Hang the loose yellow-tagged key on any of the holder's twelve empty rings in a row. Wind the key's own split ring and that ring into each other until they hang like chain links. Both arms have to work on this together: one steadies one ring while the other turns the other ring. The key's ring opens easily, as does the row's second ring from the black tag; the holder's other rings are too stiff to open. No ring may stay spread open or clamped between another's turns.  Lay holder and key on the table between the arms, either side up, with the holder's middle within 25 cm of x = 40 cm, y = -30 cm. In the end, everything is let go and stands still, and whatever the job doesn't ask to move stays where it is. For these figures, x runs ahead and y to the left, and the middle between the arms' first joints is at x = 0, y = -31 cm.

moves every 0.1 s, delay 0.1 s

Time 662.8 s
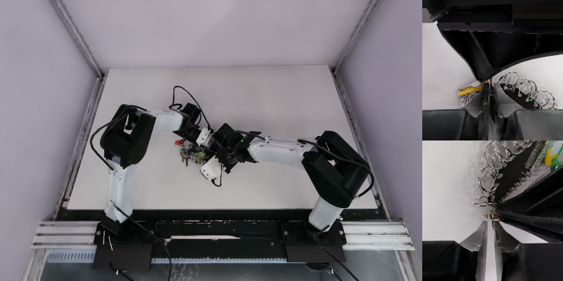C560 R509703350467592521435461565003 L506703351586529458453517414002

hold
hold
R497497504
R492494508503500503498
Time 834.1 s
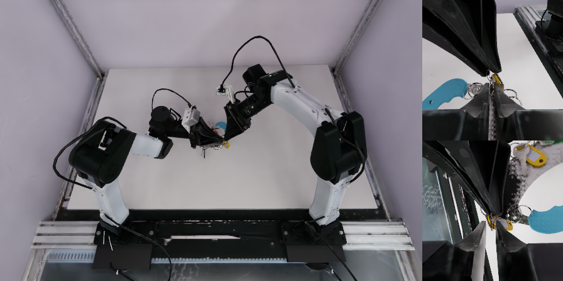C560 R506668350421557478522561576006 L505671350599496485485496401002

hold
hold
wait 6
R500500500500500500496
hold
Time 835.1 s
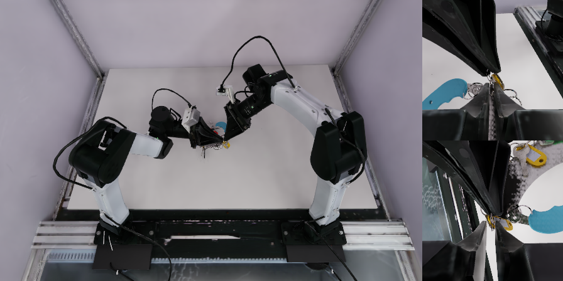C560 R506668350421557478522561576004 L505671350599496485485496401002

hold
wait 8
R501499502499502501498
R502499503498504503498
R503498503497505505498
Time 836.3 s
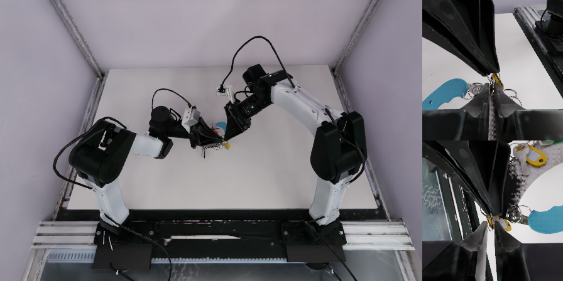C560 R506668350421557478522561576004 L505671350599496485485496401002

R502498503496506506498
R502498504496506507498
R502498505496507508498
R502498505496507508498
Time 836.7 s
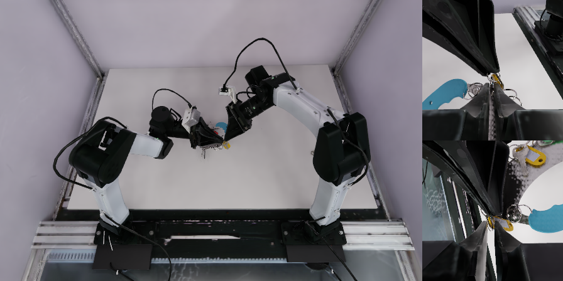C560 R507668350418553479523564573004 L505671350599496485484496401002

R503498505496507508498
R503497505496506508498
R503497505496506508498
R503498505496506508498
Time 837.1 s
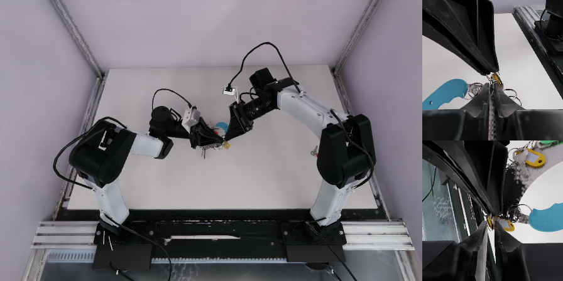C560 R507668350414548482523569569004 L505671350599496485484496401002

R503498506496506508498
R503498506496505508498
R503497506496505508498
R503498506497505507498
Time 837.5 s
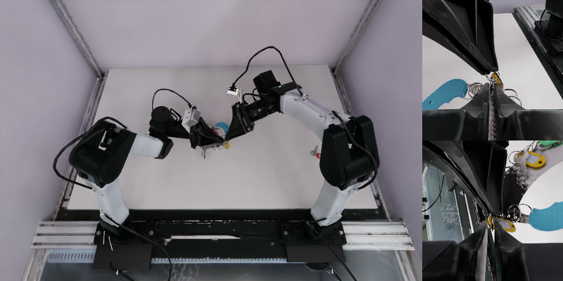C560 R507668350411542484523573565004 L505671350599496485484496401002

R502499505497504507498
R502499505497504507498
R502499504497503507498
R502499504497503507498
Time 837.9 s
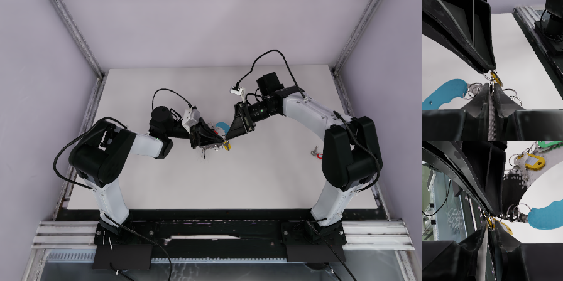C560 R508668351408537486521576561004 L505671350599496485484496401002

R502499504498503507498
R502499504499503506498
R502499504500502505498
R501498504500501503498
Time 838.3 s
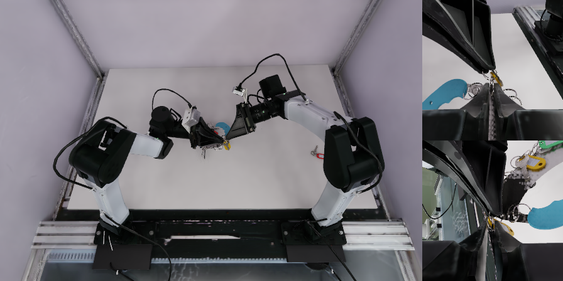C560 R508668351406533487520579559004 L505671350599496485484496401002

R501498504
R502499504
R502499504
R501499503
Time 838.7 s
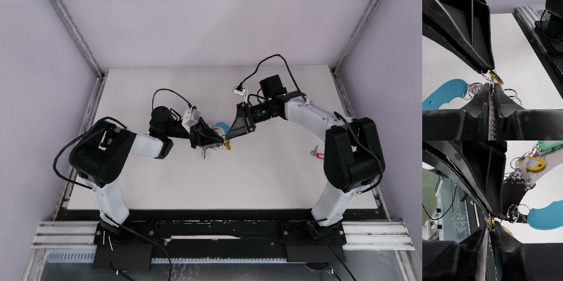C560 R508667351406532488519579559004 L505671350599496485485496401002

hold
hold
hold
R501500500498501502498
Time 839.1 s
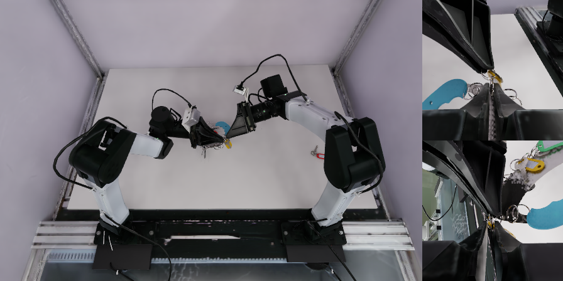C560 R508667352406531488519578559004 L505671350599496486486497401002

R501501500498503503498
R501501500497504504498
R501500500498505503498
R500498502500505502498
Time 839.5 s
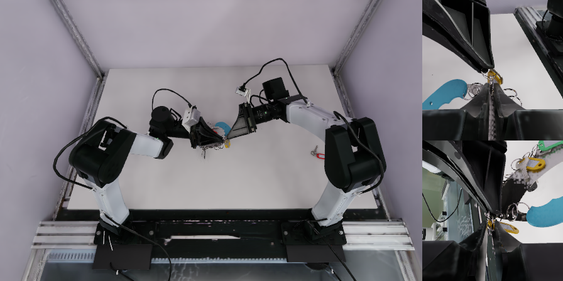C560 R509668351404527489516582555004 L505671350599496486485496401002

R499497502501505501498
R499497502500505501498
R499497502500506501498
R499497503500506501498
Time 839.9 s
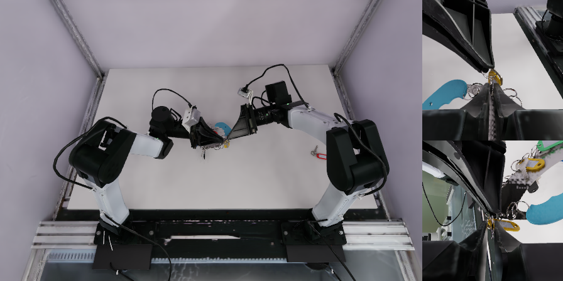C560 R509668351403523492516584552004 L505671350599496485485496401002

R499497503501506502498
R499497503501506502498
R499497503501506502498
R499496504501506501498
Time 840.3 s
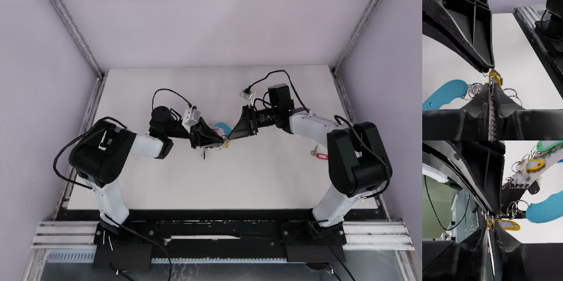C560 R509669351402520495515586549004 L505671350599496485485496401002

R499496504500507501498
R499496504500507501498
R500496504500507501498
R500496505500508501498
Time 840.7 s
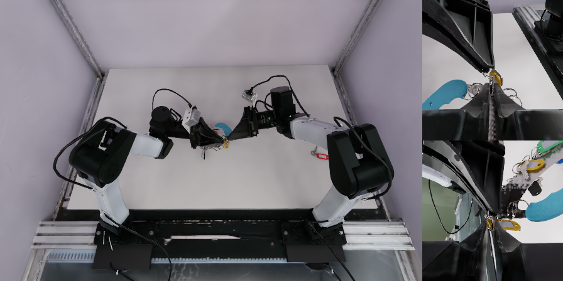C560 R510669351402517498514587546004 L505671350599496485484496401002

R500496506500508501498
R499496506500509501498
R499496507501509501498
R499496507501510501498
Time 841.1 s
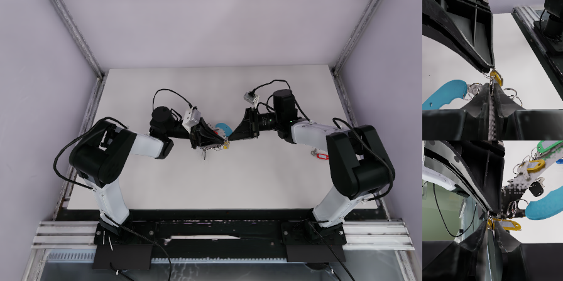C560 R510669350401515500514589543004 L505671349599496484484496401002

R499496507501511501498
R499496508500511502498
R499496508500511502498
R499496509499511502498
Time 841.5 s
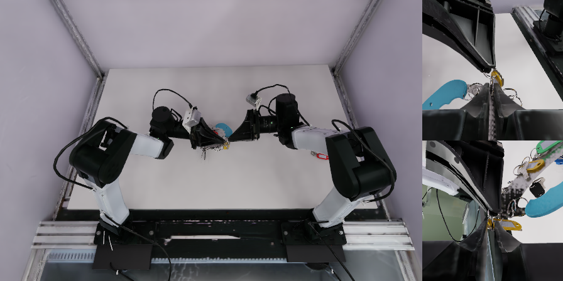C560 R510669350401513505513591540004 L505671349599496484484496401002

R499496509499512502498
R499496509499512503498
R499496510499513503498
R499496510499513503498
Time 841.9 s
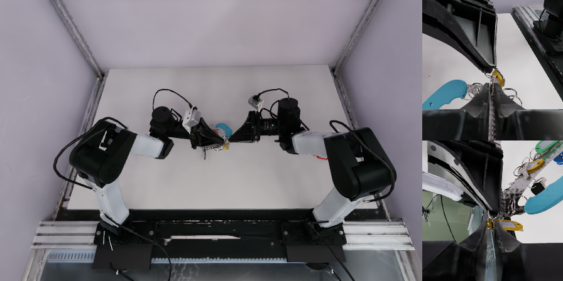C560 R511669349401510510513593536004 L505671349599496484484496401002

R499496510498513503498
R499496511498514504498
R499497511498515504498 L499500502
R499497511497515505498 L499500502
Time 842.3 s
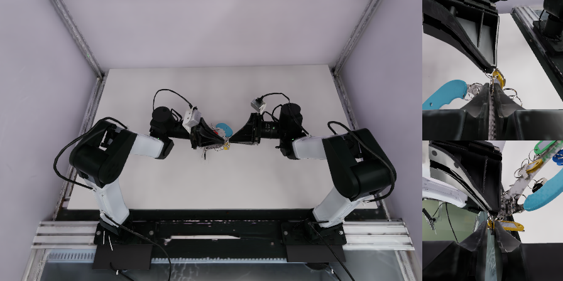C560 R511669349402508516512595530004 L505671349599496483483496401002

R499497511497516505498 L499500502
R499497512497516505498 L499500502
R499497512497516505498 L498500502
R499497512496517505498 L498501503
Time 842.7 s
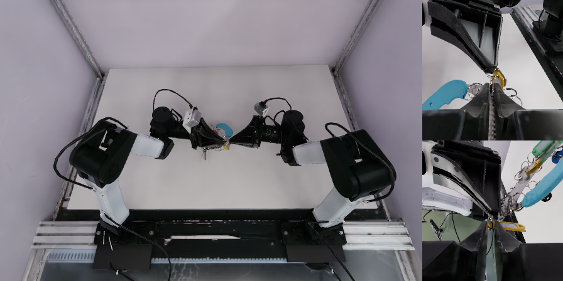C560 R511670349403505524511596524004 L506671349599496483483497401002

R499498512496517505498 L498501502
R499498512496517505498 L498500502
R499498512496517504498 L498500502
R499498512496517504498 L498501502
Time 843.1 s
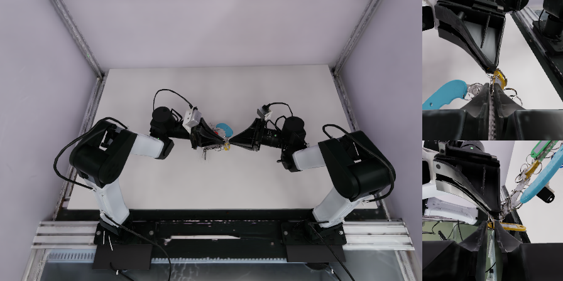C560 R511670348405503531509598517004 L506671349599496483483497401002

R499498512496518504498 L499500502
R500498512496518504498
R500498512496519503498
R501497512497519503498
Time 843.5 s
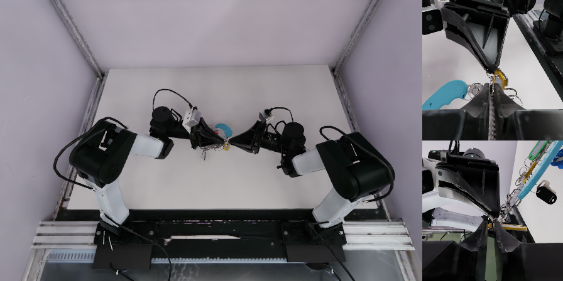C560 R511670348408503539507599509004 L505671349599496484484496401002

R502497512498520503498
R502497511499520503498
R502497511499521503498
R502497511499521503498
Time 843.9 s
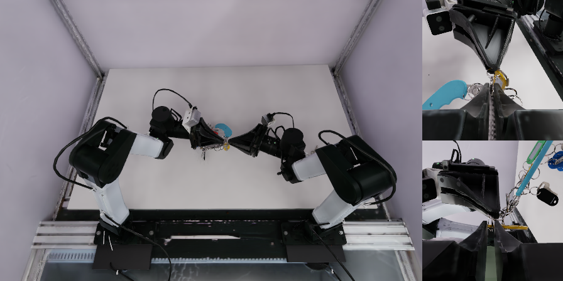C560 R511670348413503548505600503004 L505671349599496484484495401002

R503497511499520503498
R503497511499520502498
R503497511498520502498
R503497510498520502498
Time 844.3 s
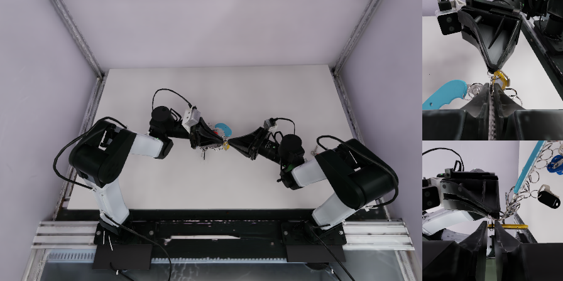C560 R511671348418503558503600499004 L505671350599496484484495401002

R504497511498520502498
R504498511497520502498
R505498511497520501498
R505498510497521501498
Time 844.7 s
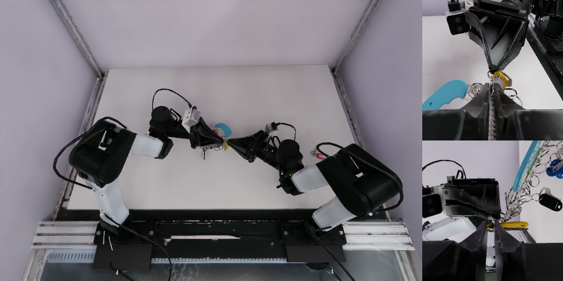C560 R510670348425504566501600495004 L505671350599496484484495401002

R506499510497521501498
R506499510498518501498
R507499511500514500498
R507500511501512499498
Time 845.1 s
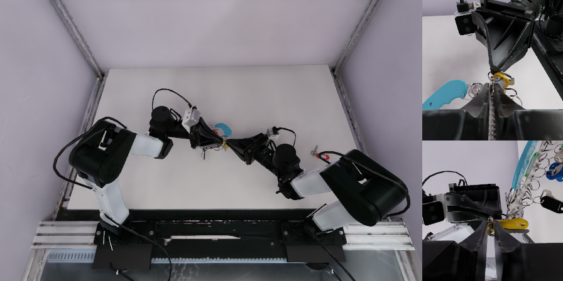C560 R510670348431506572499600491004 L505671350599496485484495401002

R507500510501511499498
R507499510501511499498
R507500509501510499498
R507500509501508499498
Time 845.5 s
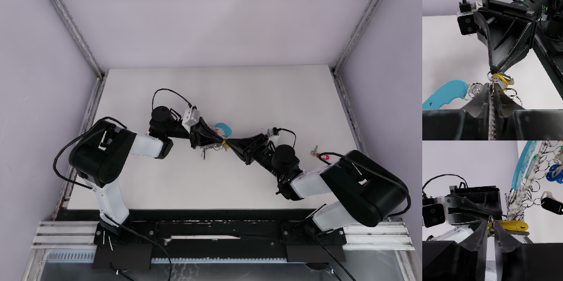C560 R510670348433506574499600491004 L505671350599496485485495401002

R507500509501507499498
R506500507501506499498
R505500506501505499498
R503499504501503500498
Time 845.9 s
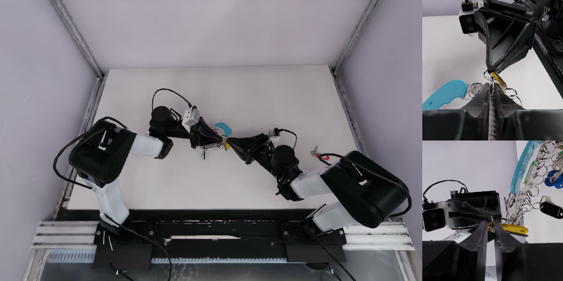C560 R511670349437506577499600491004 L505671350599496486486495401002

R503499503
R502499502
R501499501
hold
R500499500501500500514
R500499500501500500505
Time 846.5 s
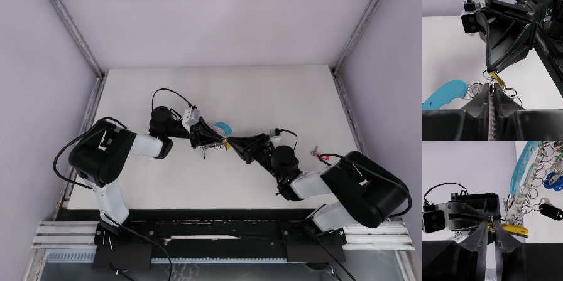C560 R511670350438506578499600491004 L505671350599496486486496401002

R500500500501500500505
R498502497
R497503496
R497504497
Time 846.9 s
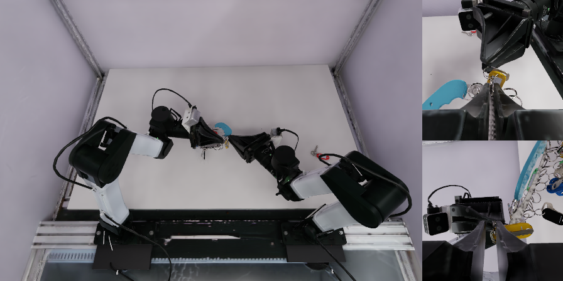C560 R512669350439504579498600493008 L505671350599496485485496401002

R498504498499495499500
R498504499499491499500
R498504499500486499500
R497501499501483500500
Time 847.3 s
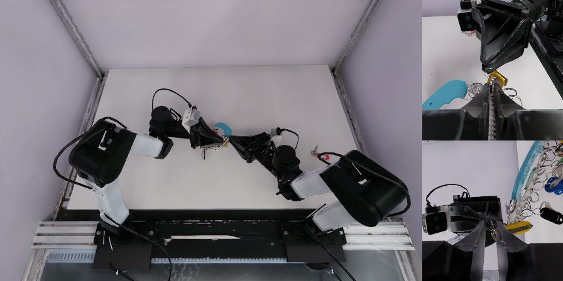C560 R513670351438505578499600493008 L505671350599496485485496401002

R493498498502478500500
R490493497503475501500
R489490497504472502500
R489492496504471501500
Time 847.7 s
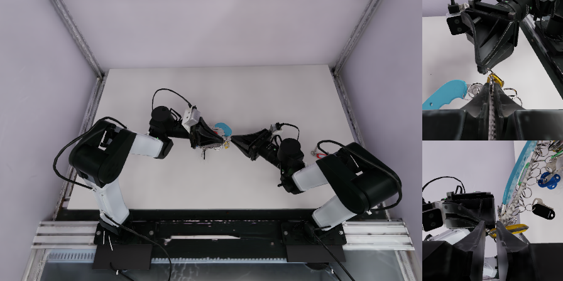C560 R514672352427506568501600492008 L505671350599496485485496401002

R489494494504470501500
R490494493503470501500
R491495492503470500500
R492496493502471500500
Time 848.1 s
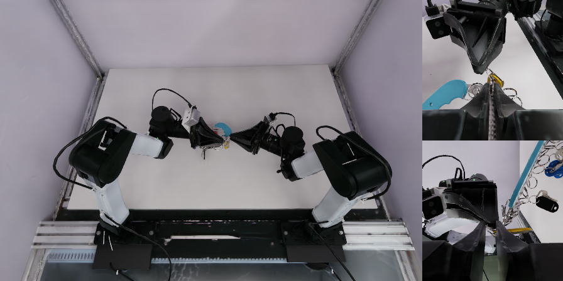C560 R513671353414503550501600495008 L505671350599496485485496401002

R493498493501473499500
R495502493499475498500
R497504493498478498500
R498503494497480498500
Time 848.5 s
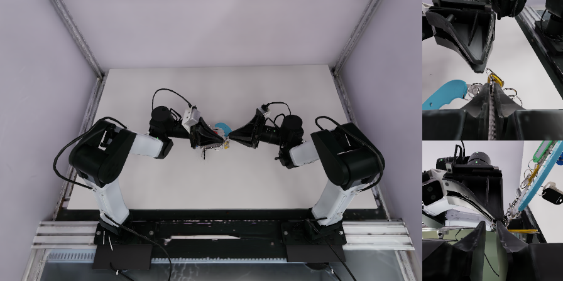C560 R511669353404501528502600501008 L505671350599496485485496401002

R498504495496485498500
R499503496496490498500
R500503496496493499500
R500503498496495499500
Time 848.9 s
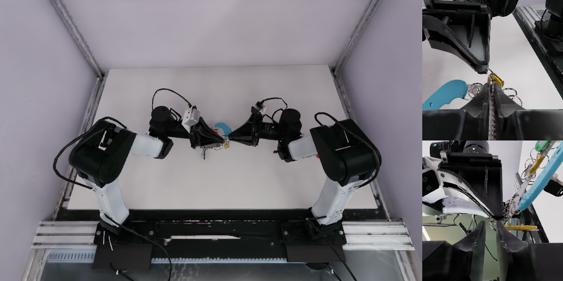C560 R511670352402502519502600501008 L505671350599496485485496401002

R500502500496496499500
R500501501496497499500
R500501501497498499500
hold
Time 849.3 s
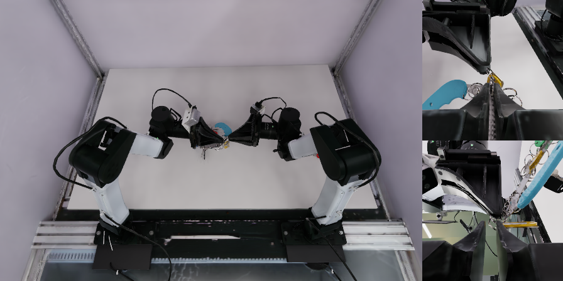C560 R511670352401503516503600500008 L505671350599496485485496401002

hold
hold
hold
hold
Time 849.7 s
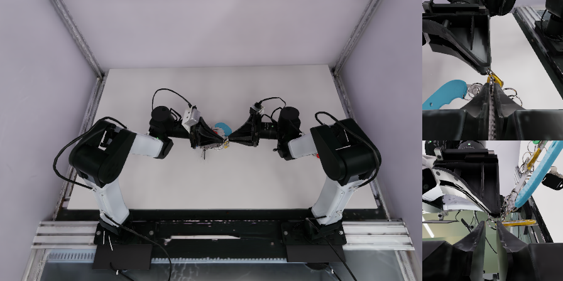C560 R511670352401504515504600498008 L505671350599496485485496401002

hold
R503499501
R505499500
R506499499501500501507
R506499497500500501507
R505499495500499501506
